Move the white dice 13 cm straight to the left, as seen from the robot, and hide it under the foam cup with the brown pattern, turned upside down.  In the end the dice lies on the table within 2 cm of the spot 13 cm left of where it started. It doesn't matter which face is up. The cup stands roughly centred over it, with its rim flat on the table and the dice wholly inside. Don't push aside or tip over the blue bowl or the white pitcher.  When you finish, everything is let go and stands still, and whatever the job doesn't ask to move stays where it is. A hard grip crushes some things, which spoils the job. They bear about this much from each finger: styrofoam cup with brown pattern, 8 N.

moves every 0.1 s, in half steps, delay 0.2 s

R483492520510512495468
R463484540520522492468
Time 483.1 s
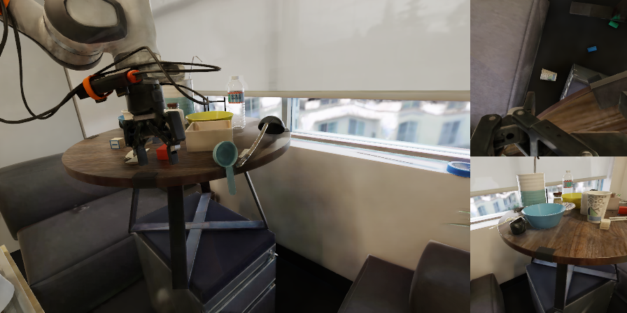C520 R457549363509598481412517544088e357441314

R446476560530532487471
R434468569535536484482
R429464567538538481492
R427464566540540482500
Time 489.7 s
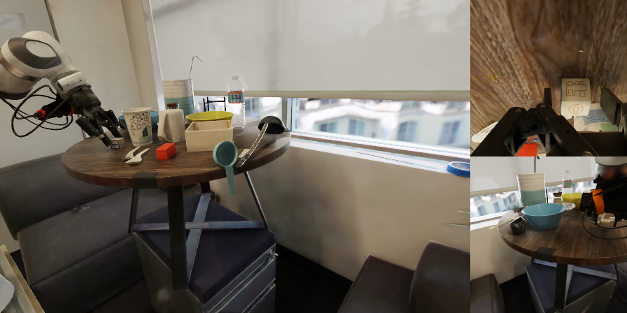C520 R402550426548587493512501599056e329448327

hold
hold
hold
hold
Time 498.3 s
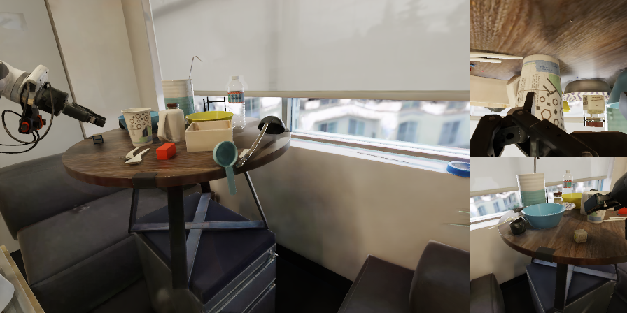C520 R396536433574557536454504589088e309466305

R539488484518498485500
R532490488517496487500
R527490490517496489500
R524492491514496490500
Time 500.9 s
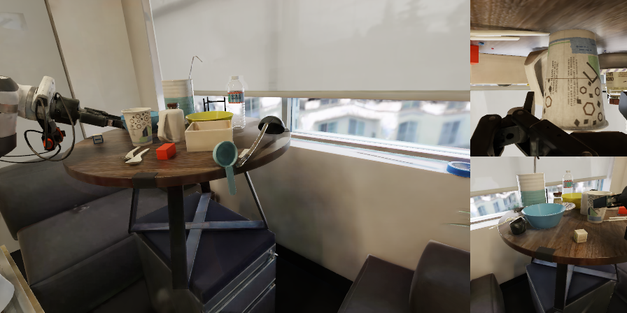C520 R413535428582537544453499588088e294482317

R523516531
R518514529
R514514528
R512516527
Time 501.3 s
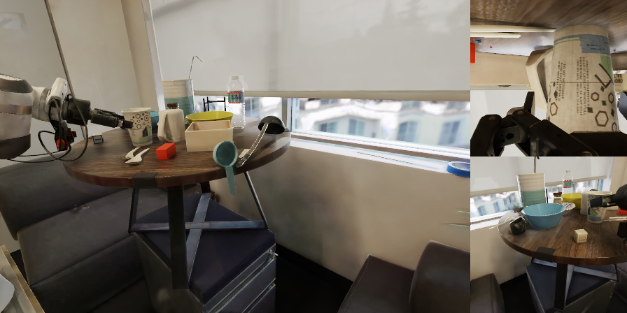C520 R419536431583536543454500589088e293483328

R513516525
R513516525
R513516525
R513516525
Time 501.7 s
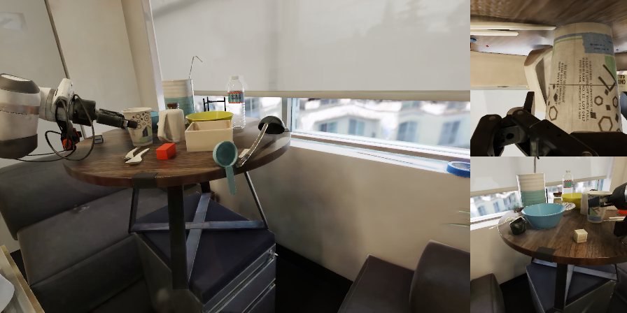C520 R421537432583536543454500589088e292484334

R507514522
R502514520
R496512518
R494512517
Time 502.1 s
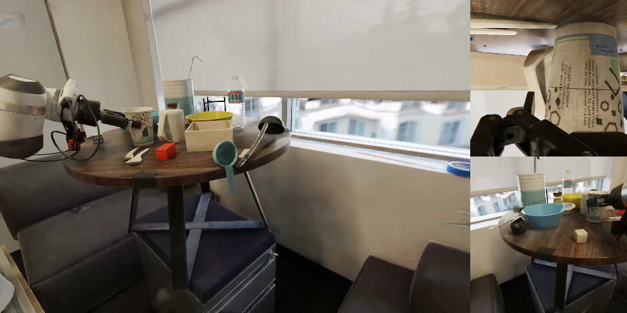C520 R424538433583536543454500589088e293484338

R494512517
R495512515
R495510513
R499506508
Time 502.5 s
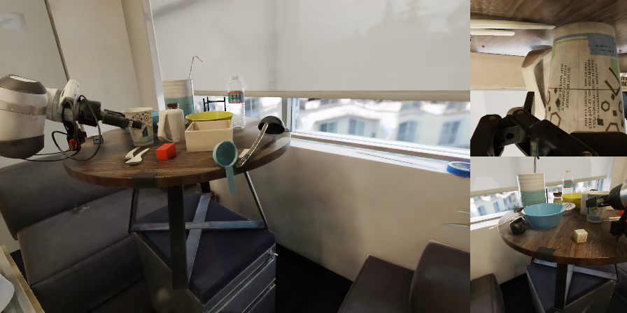C520 R423538434583536543453500588088e293484339

R501504504
hold
hold
hold
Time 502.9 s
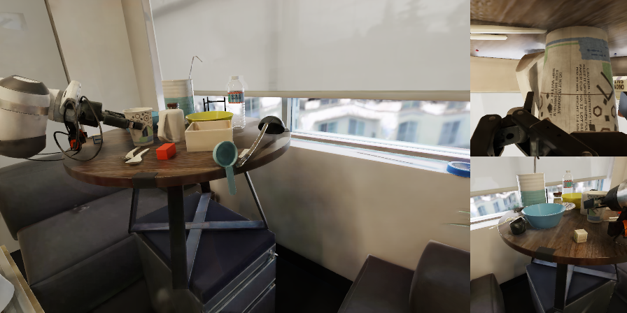C520 R423539436582537543453500588088e294483340

hold
hold
R501498498500500500488
R501498498500500500488
R501498498500500500490
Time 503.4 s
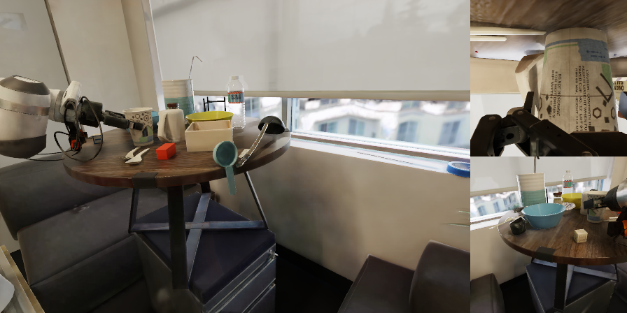C520 R423539436582538543453500588086e294483341

hold
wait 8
R501478498
R501458498
R469436511488494492500
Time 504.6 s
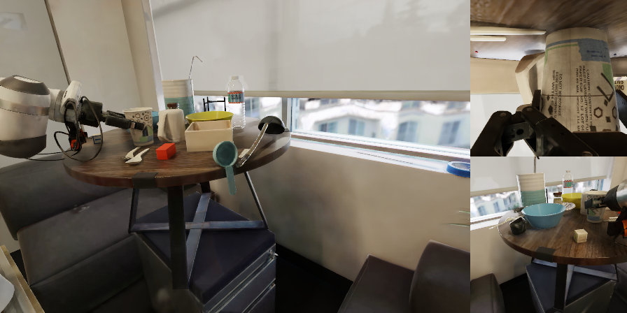C520 R423539436582538543453499588075e294483340

R433424528478486484500
R406442542473480480500
R395462547472478476500
R406480542475480475500
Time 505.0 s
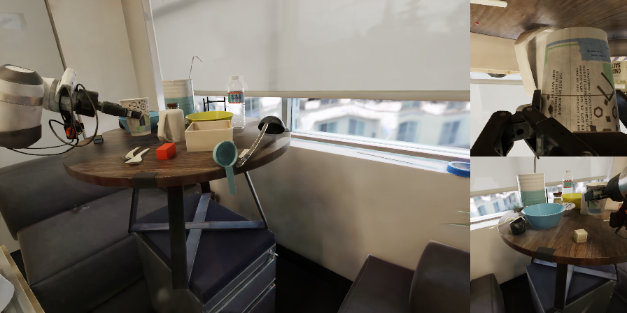C520 R420530437583536544451506587075e295480333

R414486541475482473500
R419486540478482471500
R423484539481484470500
R442482529486488474500
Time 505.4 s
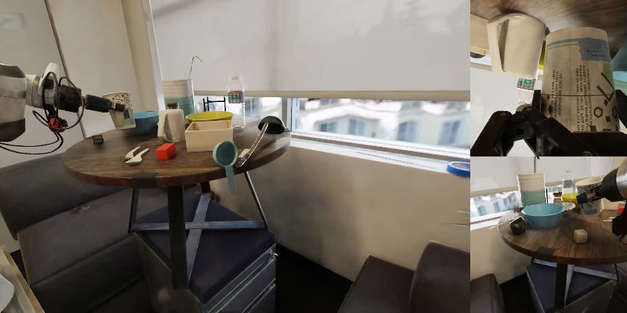C520 R405527444581534549443522579075e295480321

R449482525489490477500e492518480
R457482521491492478500e495514484
R459484522490492480500
R461486521493492483500
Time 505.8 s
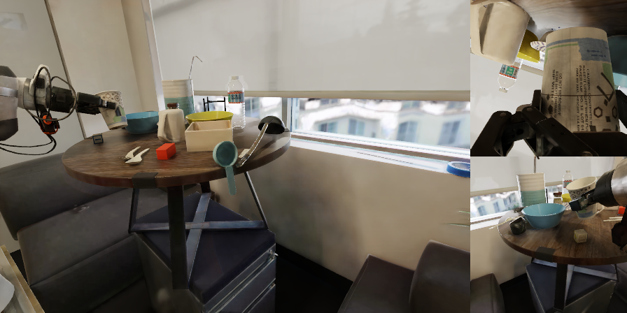C520 R396527448580531552440533573075e295481317

R464490518494494485500
R470490515496494486500
R473492512496496488500
R475490513496496488500
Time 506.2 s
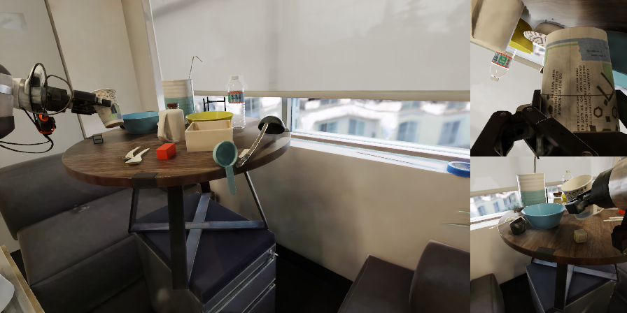C520 R392525450580528554439539569075e295481316

R475490513496496488500
R477490511496496488500
R482492509462486464500
R487494506429476442500
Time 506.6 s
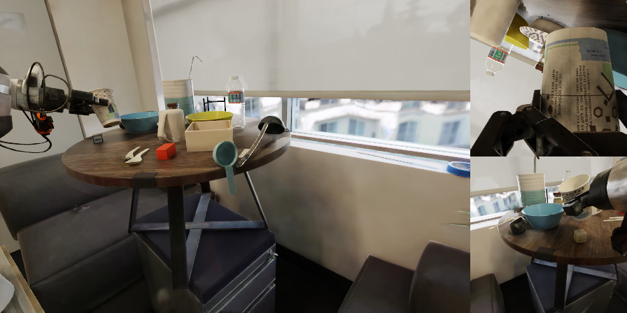C520 R389525452579527555439542567075e295481315

R490494505404468427500
R490496505393466424500
R492496506387466423500
R491498508385466423500
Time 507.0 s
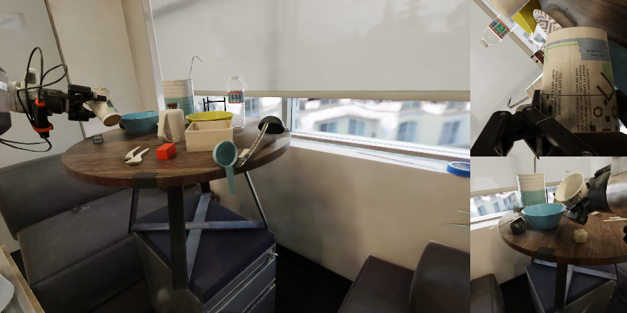C520 R388525452580523555450577540075e296479314

R490500509382464424500
R490500509382464424500
R490500509382464424500
R489500509385464423500
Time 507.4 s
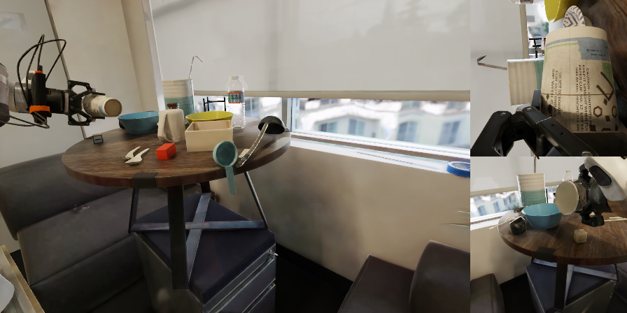C520 R388524452581523554486597480075e302471314

R489500509385462423500
R488500511385462423500e572436505
R490498509385462423500e572440505
R490498511385462423500
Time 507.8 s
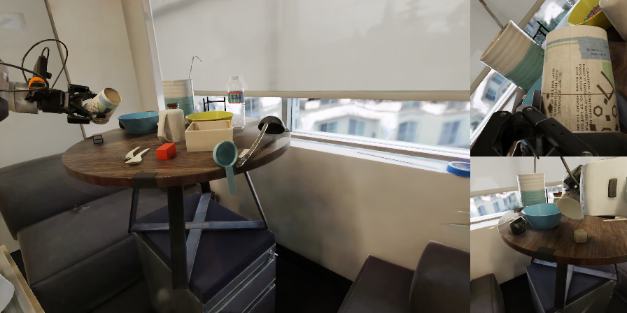C520 R388524451581523554529564429075e311462314

R490498511419472447500
R489498513455482470500
R490494511482490485500
R490492511494494492500
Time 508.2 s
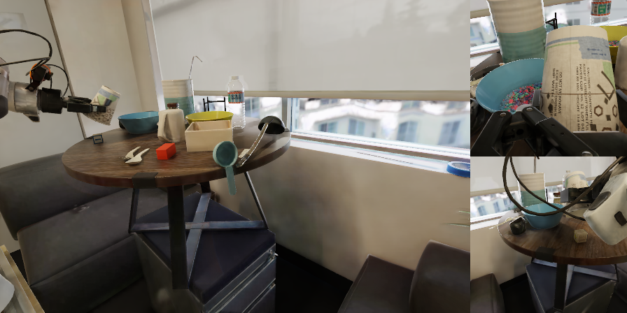C520 R388525451580525554553510416075e318456314

R490488509499496496500
R488488511501496496500
R490490509
R494494504
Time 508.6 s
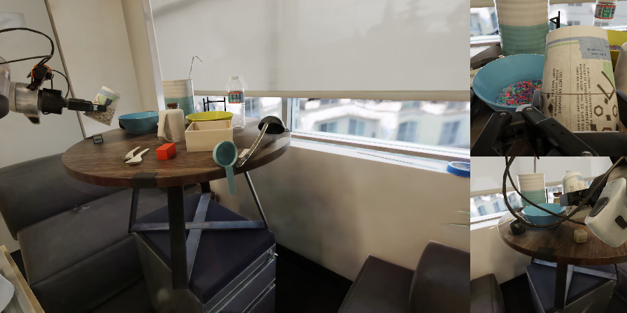C520 R387525452580525554556500417075e320454315

hold
hold
hold
hold
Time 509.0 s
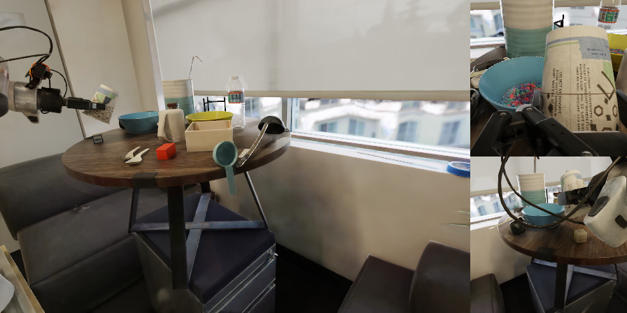C520 R386524453580524555557499418075e320454315

hold
R502528501
R505556504
R507582504
R514592503
R514574503
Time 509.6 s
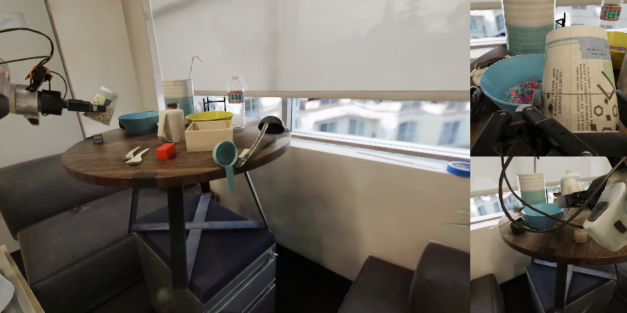C520 R386527453579524556558500418075e320454317

R510550501
R504530501
R494518498
R489514496
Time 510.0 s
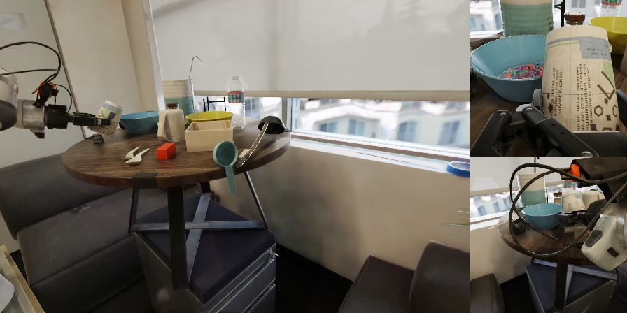C520 R387537453579524556557500418075e319454324

R486514491
R484516486
R482518483
R482520479
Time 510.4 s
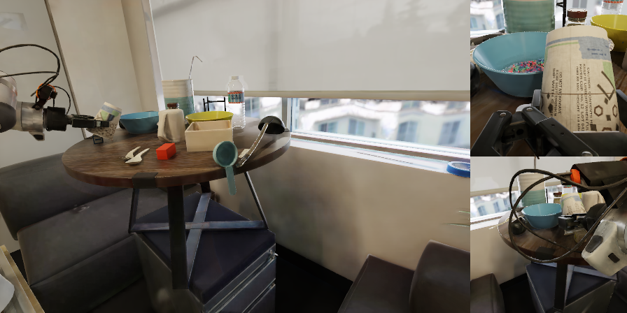C520 R385539453579524556558500419075e319454324

R490520480
R493522477
R493524477
R496524475
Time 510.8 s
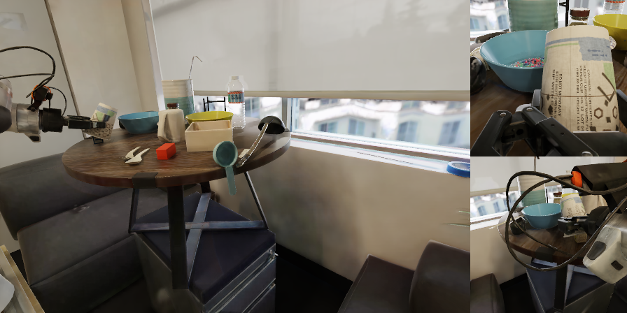C520 R382539452579523557559500419075e319454323

R494528475
R494530475
R496530475
R499526477
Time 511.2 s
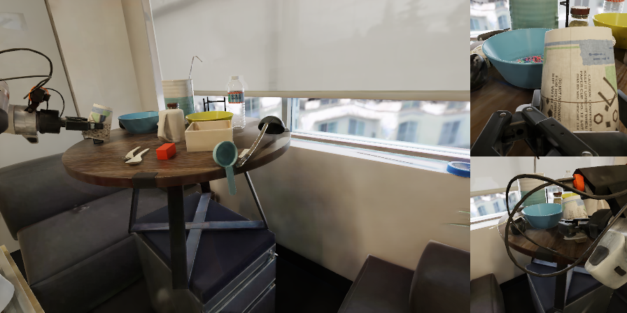C520 R381540452579523557559500419075e319454322

R503524478
R505520480
R506520481
R506520481
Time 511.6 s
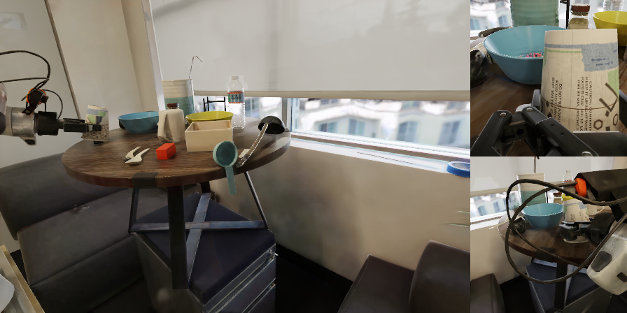C520 R380541451579523557559500419075e319454322

R506518481
R508516484
R508510488
R506502496
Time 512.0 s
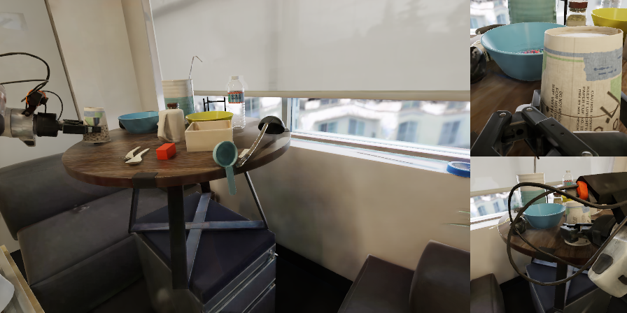C520 R380543450579524556558501418076e318454322

R504498499
R502496501
R502496501
R501496503
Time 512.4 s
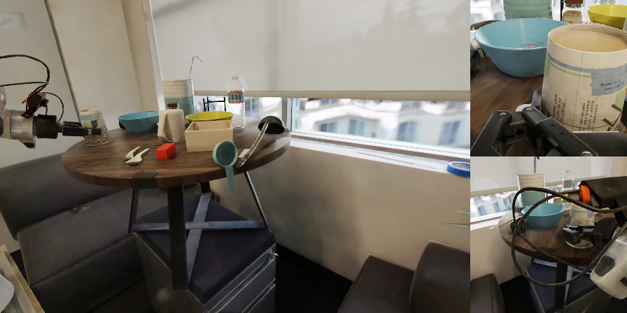C520 R380544448580525555557500418075e318454322

R501496503
R501496504
R499496504
R499498504
R499498504
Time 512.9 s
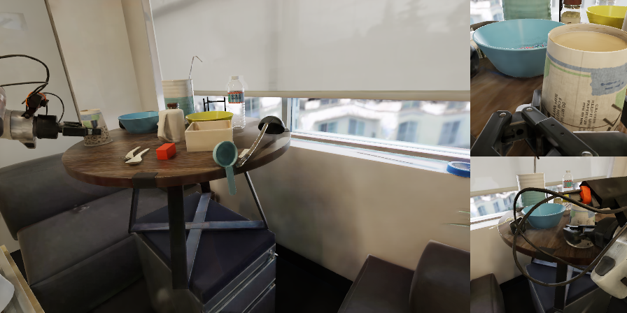C520 R381544448580524555557500418075e318455321

R499500504
R499500504
R497500503
R497500503500498500512
R497500503500498500512
R497500503500498500510
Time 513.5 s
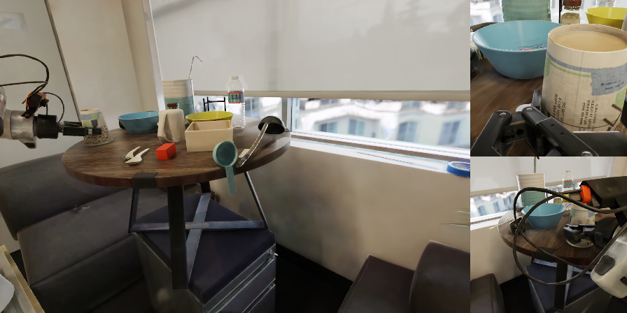C520 R381543448580524555557500418076e317455321

R497500503
R499500504
R499500504
hold
hold
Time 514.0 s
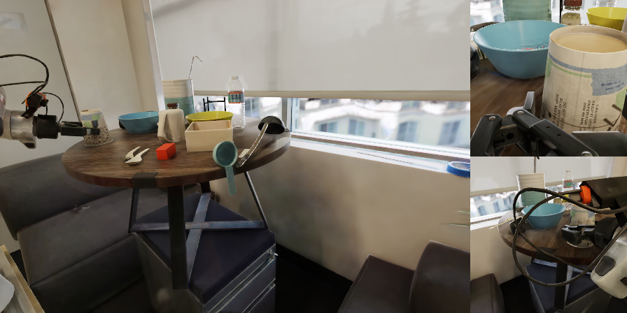C520 R381543448580524555557500418088e317455321

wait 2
R479486487
R457472473
R440450459
R436430445
R447414438
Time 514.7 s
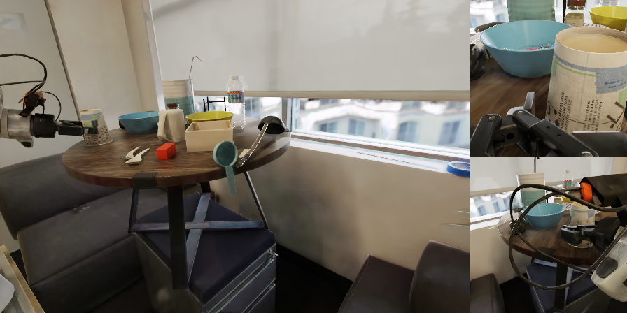C520 R377542448579524557558501419088e318455318

R456406437497504497500
R480434447495506496500
R498466457494506498500
R513496467492508497500
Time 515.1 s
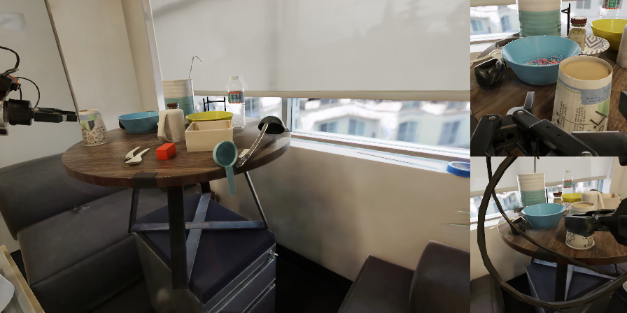C520 R366529444578523558560503420088e323456304

R522508472492508499500
R522512474492508499500
R519510475492508499500
R512508479494506500500
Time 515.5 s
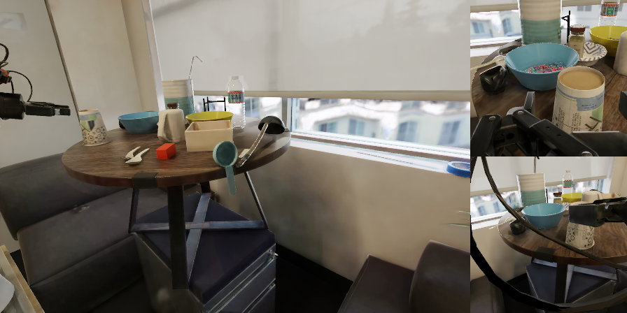C520 R365525442578522558560503420088e324457299

R503506484
R501504492
R499504497
hold
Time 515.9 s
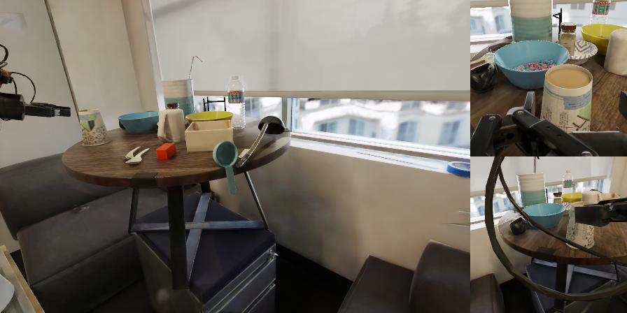C520 R367526439580524556557500418088e325456298

R499502502
R499502504
hold
hold
hold
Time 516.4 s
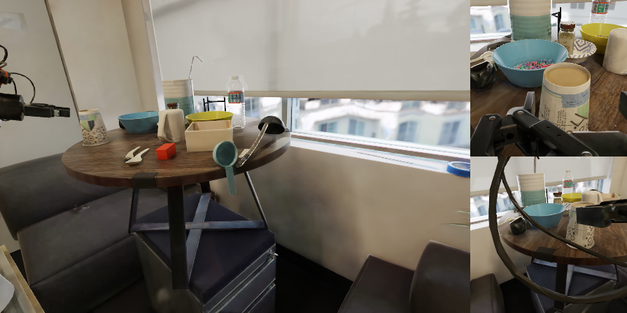C520 R367526439580524555557500418088e326456298

R499498504
R499498504
R499498504
R499498504
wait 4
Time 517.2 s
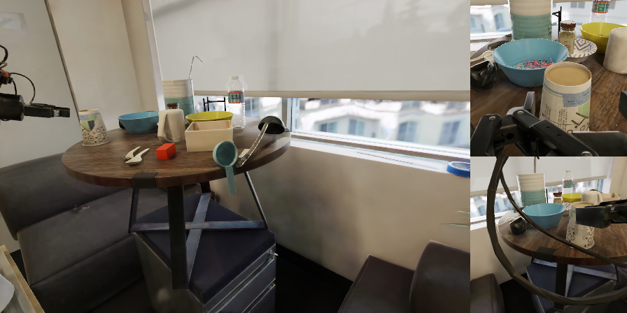C520 R367526439580524555557500418088e326456298

hold
hold
hold
hold
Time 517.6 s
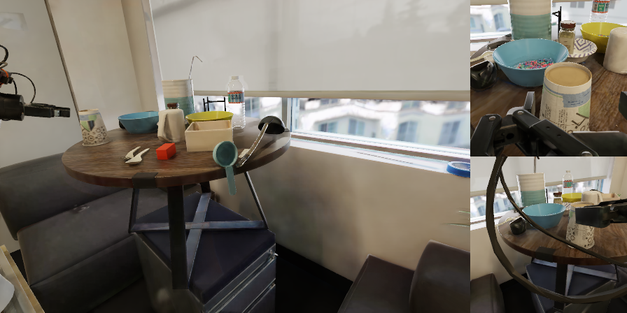C520 R367526439580524555557500418088e326456298

hold
